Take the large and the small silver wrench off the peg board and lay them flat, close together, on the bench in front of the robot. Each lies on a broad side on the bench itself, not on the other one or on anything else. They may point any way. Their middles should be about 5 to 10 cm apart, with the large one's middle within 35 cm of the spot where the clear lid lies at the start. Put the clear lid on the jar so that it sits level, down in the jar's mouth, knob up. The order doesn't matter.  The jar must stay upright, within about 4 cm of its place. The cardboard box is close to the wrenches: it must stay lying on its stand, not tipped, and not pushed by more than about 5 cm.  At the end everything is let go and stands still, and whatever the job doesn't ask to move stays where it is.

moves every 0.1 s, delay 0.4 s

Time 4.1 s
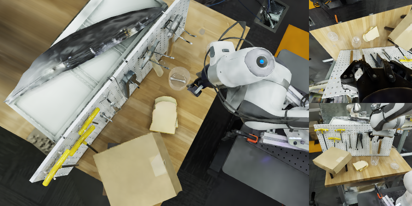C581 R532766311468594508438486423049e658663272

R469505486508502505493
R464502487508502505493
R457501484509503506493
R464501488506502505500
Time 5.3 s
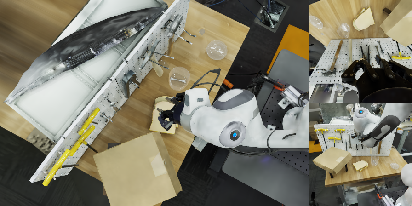C581 R506771293454583533437496422042e637663270

R462500486501501505500
R467501488501501504500
R471501487502501504500
R475500488503501504500
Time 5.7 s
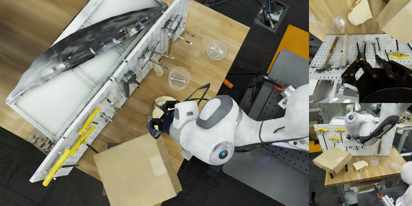C581 R497772288451577540437500423042e628664279

R478499490503501504500
R481498493503501503500
R482498495502501503500
R483497496502501503500
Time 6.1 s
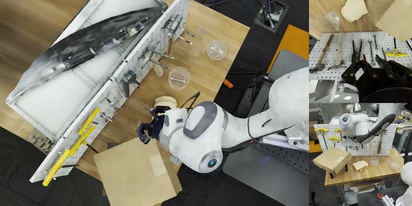C581 R489773285449575542436500423042e619667290

R484497496502501504500
R484498496502501504500
R487498497502501503500
R490498498501501503500
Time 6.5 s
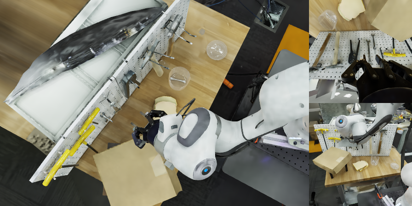C581 R485773282448574544436501423042e614669293

R492497500
R493496501
R493495501
R493495501
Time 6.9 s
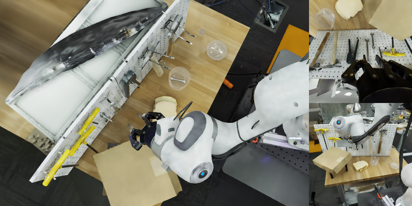C581 R483774281448572545436501423042e612670294

R494496500
R496499500
R498500499
hold
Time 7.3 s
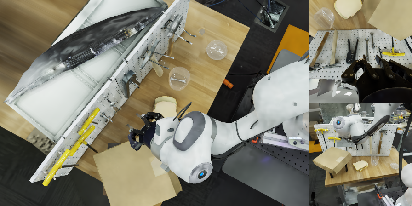C581 R482774281447572545435500424042e611671294

hold
hold
hold
hold
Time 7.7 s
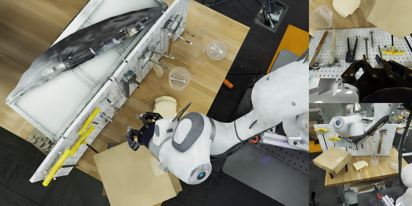C581 R481773281446571546435500424042e611671294

R493510507
R484521514
R477531519
R473539520499501499500
R472540518
R473536515
